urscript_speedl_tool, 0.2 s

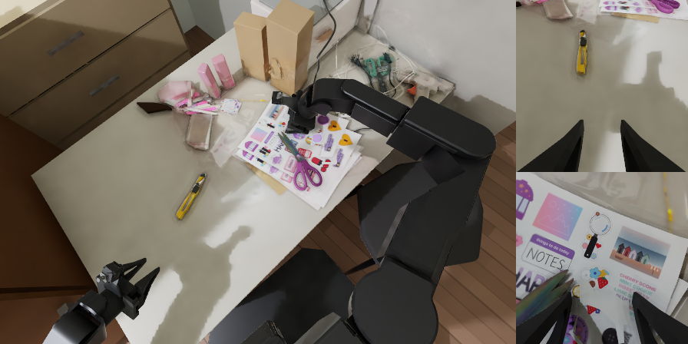R 35 701 442, -47 87 13, 16 -6 98, 62. L -306 625 24, 39 61 69, 87 0 -50, 38. Base. Camera 722, -8 92 37, 100 9 0

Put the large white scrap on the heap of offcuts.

speedl(in_tool([-0.005, 0.006, 0.008, -0.02, 0.00, 0.00]), a=5) # right
rq_move(123) # right
speedl(in_tool([0.000, 0.000, 0.000, 0.00, 0.00, 0.00]), a=5) # left
rq_move(157) # left
set_base([0.000, 0.000, 0.00])
